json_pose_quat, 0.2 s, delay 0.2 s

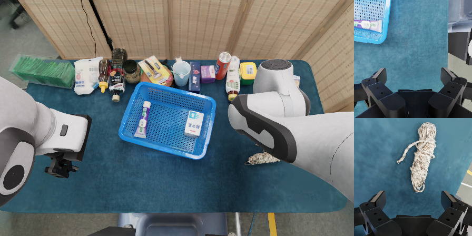R 449 -299 128, -33 -17 -93, -81 -46 37, 85. L 329 250 314, 0 1 -100, -100 0 0, 85. Camera 231 -21 843, 37 3 -93, 7 -100 0
{"right": {"position": [0.449, -0.299, 0.128], "rotation": [0.161, 0.848, -0.495, -0.101], "gripper": 0.085}, "left": {"position": [0.329, 0.250, 0.314], "rotation": [0.001, -0.708, 0.707, 0.002], "gripper": 0.085}}

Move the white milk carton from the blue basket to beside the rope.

{"right": {"position": [0.470, -0.242, 0.152], "rotation": [0.167, 0.904, -0.385, -0.081]}}
